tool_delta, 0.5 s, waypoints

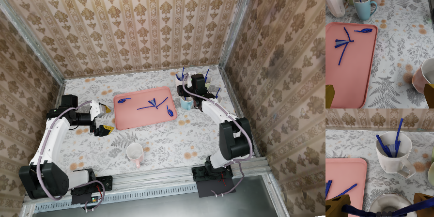R 117 782 640, -25 56 79, 97 6 25, 64. L -263 737 411, 81 52 26, 32 -1 -95, 93. Camera 961, -2 84 54, 100 2 0

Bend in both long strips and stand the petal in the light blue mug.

R486506503498497500496 L507503496499502502501
